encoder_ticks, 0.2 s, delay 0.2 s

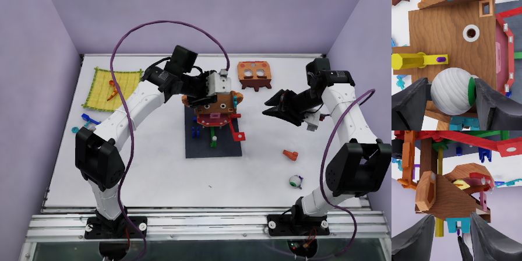R joints -3 92 85 -72 -28 109, 337 -206 203, 17 47 -87, -95 33 -1, 33. L joints -34 103 101 -44 29 54, 367 -7 234, 23 -74 -63, -94 0 -34, 43. Camera -164 54 954, 49 -2 -87, -2 -100 1
2019,3094,3019,1224,1724,3289,33,1663,3217,3193,1553,2379,2658,43

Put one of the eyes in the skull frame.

2019,3094,3019,1224,1724,3289,33,1663,3211,3176,1554,2378,2660,0
